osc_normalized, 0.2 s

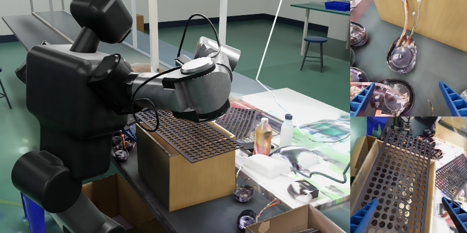R 315 -187 372, 35 61 -71, 93 -12 35, 100. L 419 175 74, 9 -72 -69, -99 -11 -2, 100. Camera -689 -1035 844, 68 63 -38, 68 -73 0

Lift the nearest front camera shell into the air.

[0.000, 0.000, 0.000, 0.000, 0.000, 0.000, -0.99, -0.146, 0.605, 0.017, 0.396, 0.008, -0.195, -0.99]
